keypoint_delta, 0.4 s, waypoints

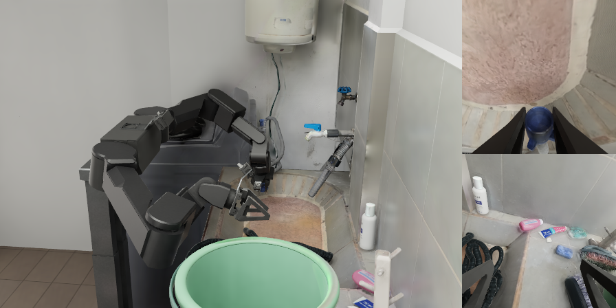R 91 609 1211, 93 34 -12, -3 -27 -96, 99. L 127 829 1860, 10 95 30, -97 3 22, 29. Base. Camera 834, 0 34 94, 100 0 0

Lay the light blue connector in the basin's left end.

R500500500499499496500501505 L496530490535492509477494520 B500500501
